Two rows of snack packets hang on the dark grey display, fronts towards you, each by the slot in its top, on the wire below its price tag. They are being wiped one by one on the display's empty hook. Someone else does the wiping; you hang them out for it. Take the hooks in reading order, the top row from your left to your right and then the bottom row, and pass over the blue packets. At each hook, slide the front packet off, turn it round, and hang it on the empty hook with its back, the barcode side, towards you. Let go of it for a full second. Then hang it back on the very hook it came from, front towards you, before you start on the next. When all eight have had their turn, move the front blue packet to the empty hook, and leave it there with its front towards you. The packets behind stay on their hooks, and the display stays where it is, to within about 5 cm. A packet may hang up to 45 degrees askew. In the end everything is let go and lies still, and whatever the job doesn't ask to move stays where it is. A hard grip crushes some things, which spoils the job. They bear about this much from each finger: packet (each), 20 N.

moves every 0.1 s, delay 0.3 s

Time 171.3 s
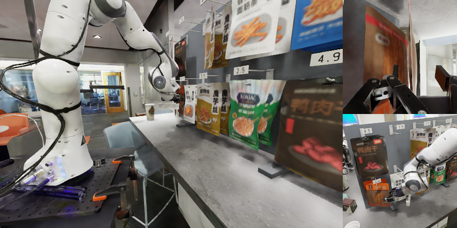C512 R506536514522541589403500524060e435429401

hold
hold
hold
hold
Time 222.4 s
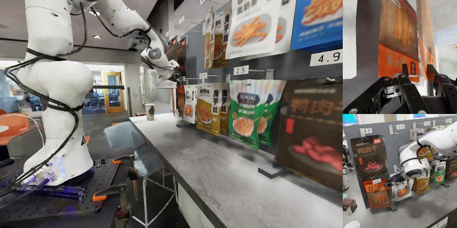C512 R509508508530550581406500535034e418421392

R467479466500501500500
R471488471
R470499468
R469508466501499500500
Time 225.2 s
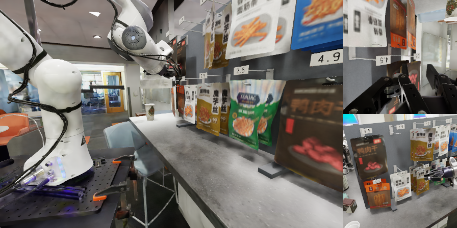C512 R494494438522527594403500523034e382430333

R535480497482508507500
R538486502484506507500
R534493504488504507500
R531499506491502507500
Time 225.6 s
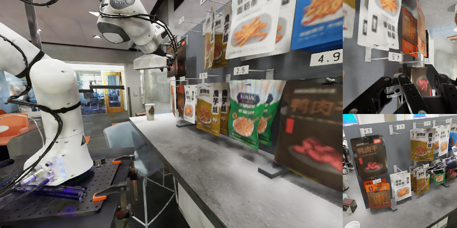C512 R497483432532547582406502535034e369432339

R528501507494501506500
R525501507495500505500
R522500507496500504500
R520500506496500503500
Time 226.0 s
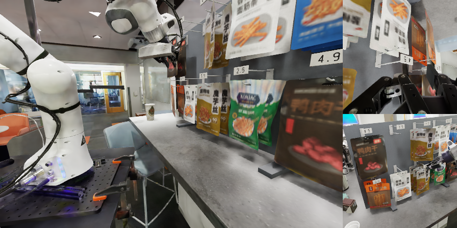C512 R504482432532556576407502538034e372428345

R518499506497500503500
R517499505497500503500
R517498505497500503500
R515498504498500503500
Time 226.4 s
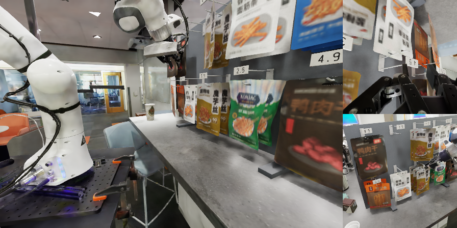C512 R508482434531560574407501537034e377425349

R512498504
R509499503
R508499502
R507498502
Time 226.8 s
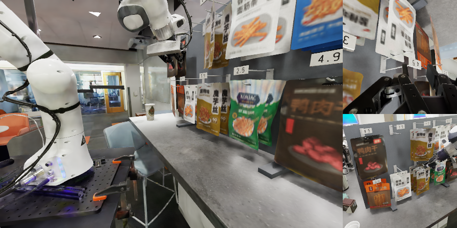C512 R511482434530562573407501537034e380423351

R506498502
R506498502
R505499501
R503500501
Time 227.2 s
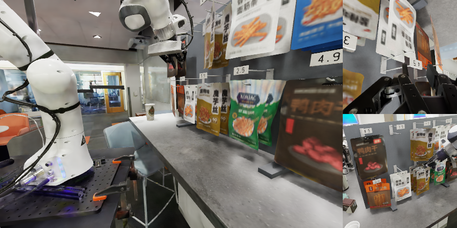C512 R512482435529562573407500537034e382422352

hold
hold
hold
R498499499
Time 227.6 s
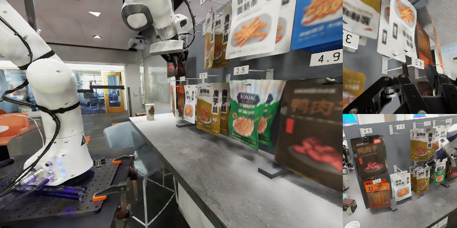C512 R513482435529563572407500537034e383422353

R498499499
R498499499
R498499499
R498499499
R498499499
R498499499
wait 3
R499502500
R499502500
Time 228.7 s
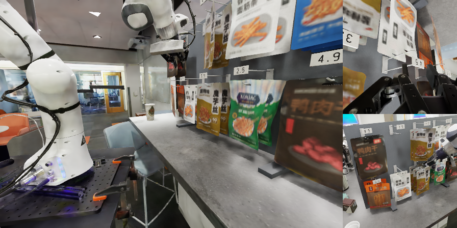C512 R513482435529563572407500537034e383422353

R499502500
hold
hold
hold
hold
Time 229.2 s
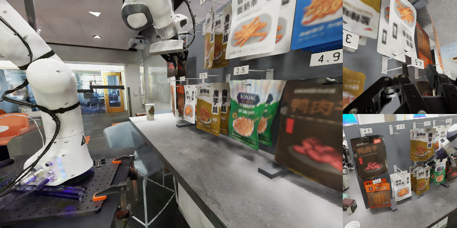C512 R513482435529563572407499537034e383422353

hold
R506505505500500500526
R511510510500500500526
R520518519500500500523
R528525527501500499513
R532525529
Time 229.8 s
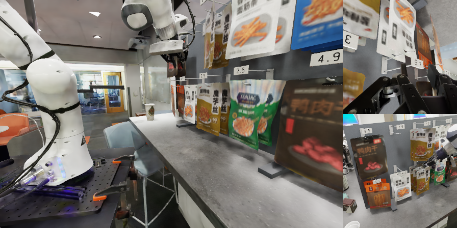C512 R513482435529563572407499537042e383422353

R537527533
R540526534
R542527537
R542529539
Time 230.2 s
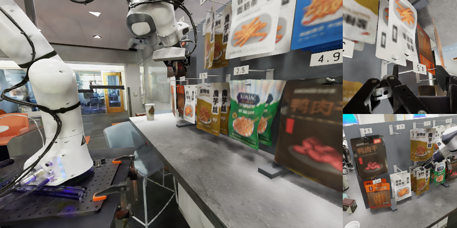C512 R516488440528563573407498537060e390420355

R542530540500501498500
R537525533
R534525532500501497500
R532525531500501497500
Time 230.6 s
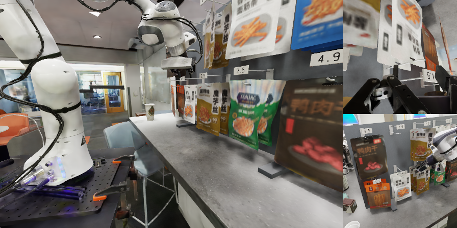C512 R524496450528562573407497537059e403417363

R528523529500501497500
R525522526499501497500
R522519522499501497500
R519515518499501497500
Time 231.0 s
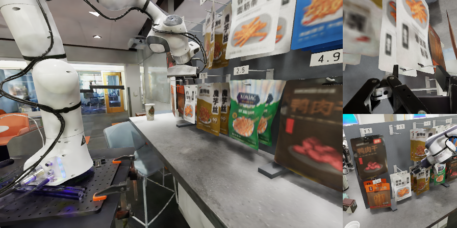C512 R529502457528562574407497537059e411417370

R516513515499501497500
R514511513499501497500
R512510512500501497500
R511510512500501497500
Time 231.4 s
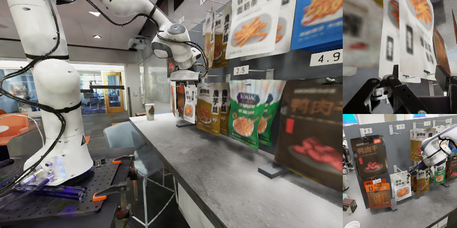C512 R532507461528562573407497538059e417418376

R510511512500500497500
R509511512500500497500
R504509511501499496500
R499507510502499496500
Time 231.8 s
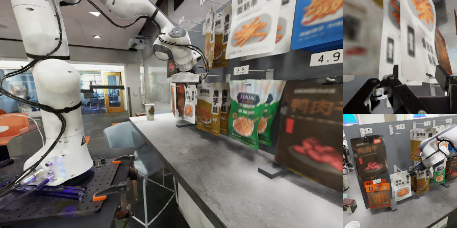C512 R533509463528561574407497538059e419418378

R494505508503498496500
R489505507504497496500
R485506506505496496500
R482505505506496496500
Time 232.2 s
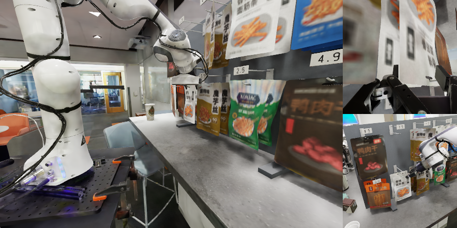C512 R533510465529560575407498537059e420418378

R480507504507496496500
R480508503508496495500
R484513502508496495500
R489518501507497496500
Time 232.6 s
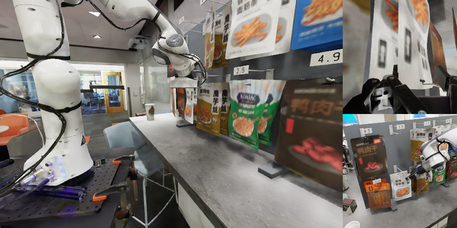C512 R529512466528555579406498534059e419418378

R496521500507498496500
R501524500506499496500
R505527500505499496500
R507529500504500496500
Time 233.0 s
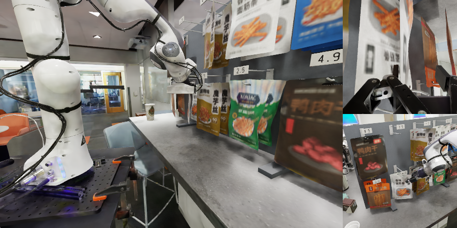C512 R525516467526549583405498531059e419418378

R508529501504500497500
R509527501504500497500
R509521501503500497500
R509519501503501497500
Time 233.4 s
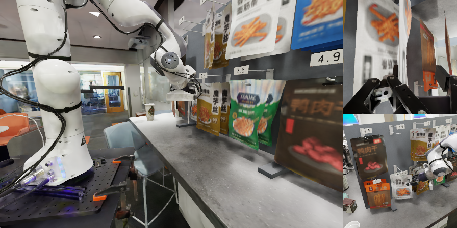C512 R524522466526544586405498530059e422419380

R509516501502501497500
R509515502502501497500
R509513502502501497500
R509513501502501497500
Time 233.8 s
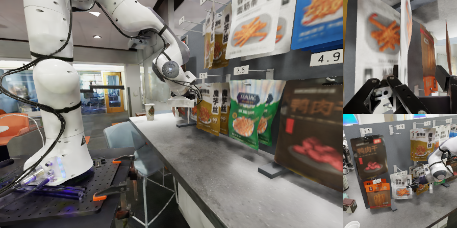C512 R524528466526541587405497530060e427421383

R509513501502501497500
R509514501502501497500
R509514501502501497500
R509511501501501497500
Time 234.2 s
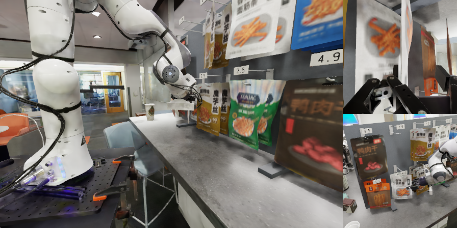C512 R525530466526540588405497530060e428421384

R509509501501501497500
R509506501500501497500
R509505501500501497500
R509504501500501497500
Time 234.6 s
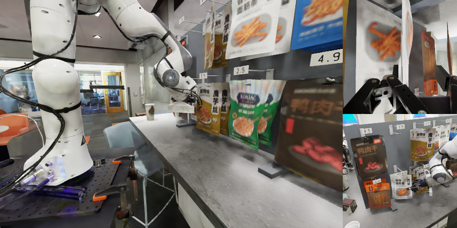C512 R525532466526539588405497530060e430422385

R509504501500501497500
R508504501
R506504501
R504503501
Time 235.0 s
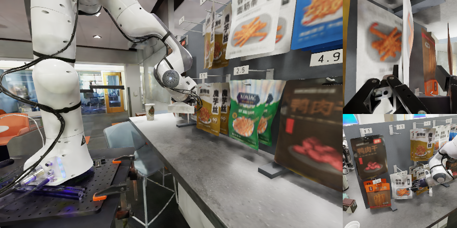C512 R525532466527538588405498530060e430422386

R502501501
hold
hold
R499498500
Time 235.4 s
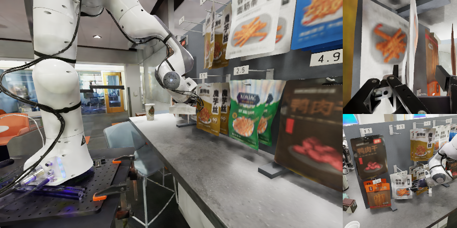C512 R527534467528538588405500531060e432423387

R498499500
R498499500
R498499500
R498499500
R498499500
R498499500
R498499500
R498499500
R498499500
R498499500
R498499500
R498499500
R498499500500500500462
R498499500500500500462
R498499500500500500465
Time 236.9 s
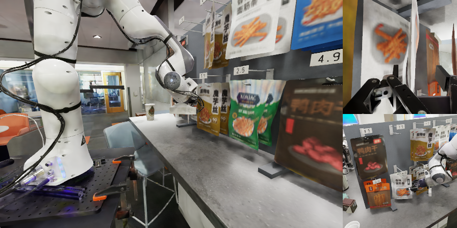C512 R527534467528538588405500531060e432423387

R499499500500500500475
R499500500500500500484
R500500500500500500494
hold
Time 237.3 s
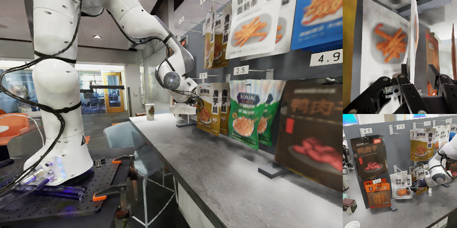C512 R527534467528538588405500531032e432423387

hold
hold
hold
hold
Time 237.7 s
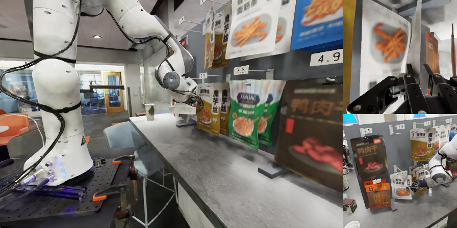C512 R527533467528538588405500531021e432423387

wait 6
R500500500500500500493
R500500500500500500493
R500500500500500500495
hold
hold
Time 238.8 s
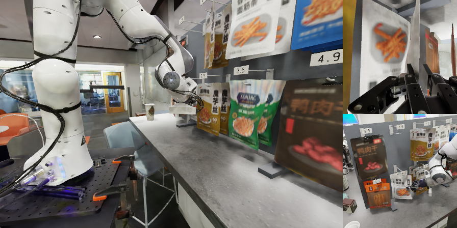C512 R527533467528538588405500531016e432423387

hold
hold
hold
hold
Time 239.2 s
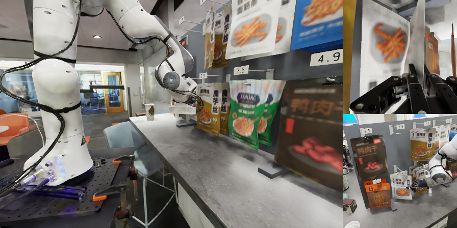C512 R527533467528538588405500531014e432423387

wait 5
R500500500500500500493
R500500500500500500493
R500500500500500500495
hold
hold
hold
hold
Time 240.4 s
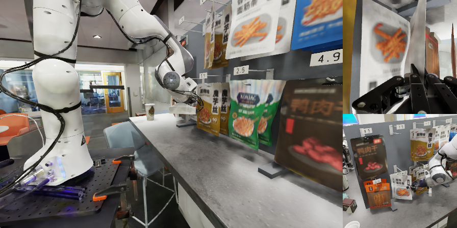C512 R527533467528538588405500531007e432423387

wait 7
R497499498
R494498497
R492497495
R489496493
R486496492
R483496491
R481494490
R479493489
R476492487
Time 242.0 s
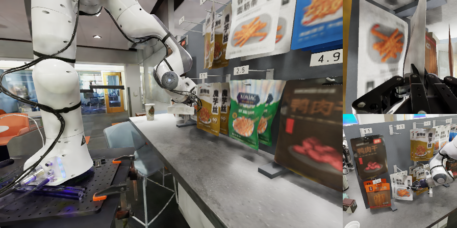C512 R524533466528538588405499531007e430422385

R473493486
R470494484
R467495483
R465494482498500499500
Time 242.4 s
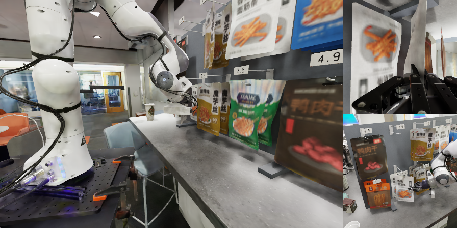C512 R519533463528537589405498530007e427421382

R464491482497499499500
R464481483491497501500
R464472484485494503500
R469464488481494504500
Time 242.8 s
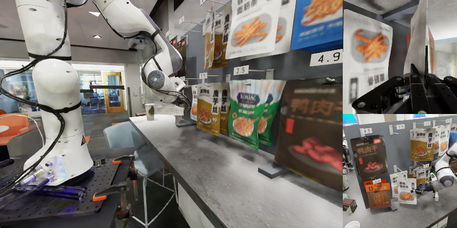C512 R510533459527538588405498530007e421419377

R474459491481495504500
R479460493482497503500
R482465493482499503500
R485469494482500503500
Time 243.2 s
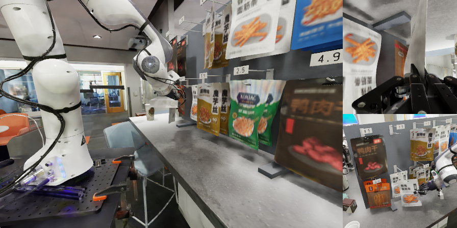C512 R501528456520552583403499524007e409417369

R487471494482501503500
R489469494482503504500
R491468493481504504500
R491462494479506505500
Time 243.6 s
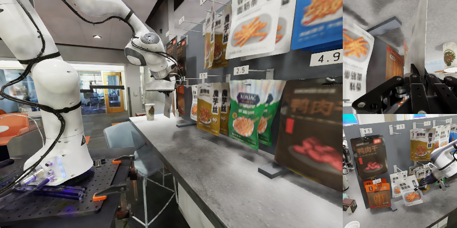C512 R495518456514567573402500520007e397418361

R493457496478507505500
R495453498476510506500
R496450500476512507500
R499449502476514508500
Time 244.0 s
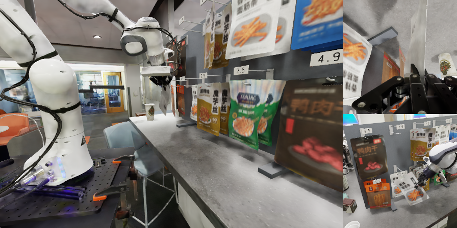C512 R491509455513580558402500521007e387419361

R502449503477516508500
R505449505478519508500
R508450508479521509500
R511452511482523509500
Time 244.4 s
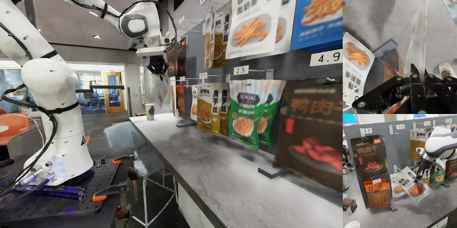C512 R486494456511593534405499532007e381420366

R514453513484525509500
R517455514487526509500
R518456514489527509500
R519458515491528508500
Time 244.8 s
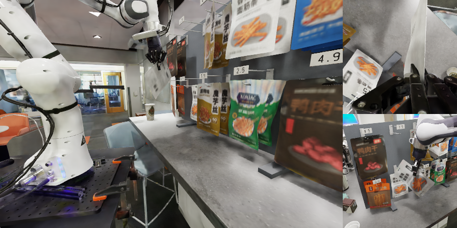C512 R484479458509599515413500550007e384419372

R519459515493529507500
R519461515495530505500
R519462515497530503500
R519465514498530501500
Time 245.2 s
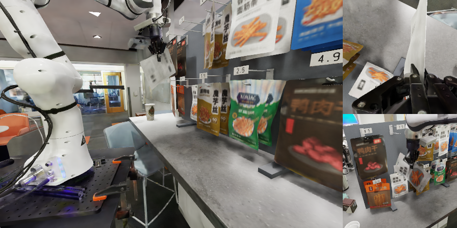C512 R484469461504600505427499568007e393418377

R519467513499531500500
R518470511500530498500
R518472510500530497500
R518474509501530495500
